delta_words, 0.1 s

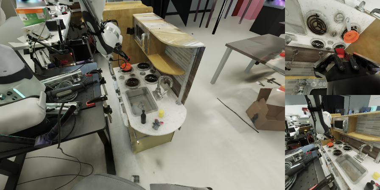R -123 502 899, 48 82 33, -57 1 82, 30. Camera 662, 0 71 70, 100 0 0

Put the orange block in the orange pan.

R left 21 down 36 away 42 ccw 4 tipleft 1 close 30
